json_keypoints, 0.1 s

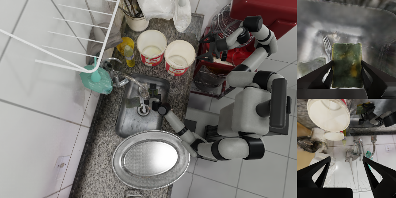R 270 -259 358, 79 6 -61, -2 100 7, 89. L 465 -86 -50, 9 -53 -84, -99 -17 0, 64. Camera 401 246 1197, 7 -24 -97, -97 -22 -1
{"right": {"points": [174.7, -265.8, 431.1, 271.0, -313.2, 354.5, 268.4, -204.3, 361.7]}, "left": {"points": [454.0, -22.4, 51.4, 423.8, -92.8, -50.0, 506.4, -78.8, -49.8]}}

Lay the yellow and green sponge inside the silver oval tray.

{"right": {"points": [166.1, -297.8, 430.6, 270.6, -327.1, 355.8, 261.2, -221.4, 380.7]}, "left": {"points": [449.8, 36.5, 66.1, 424.7, -39.6, -31.7, 502.5, -22.1, -32.7]}}
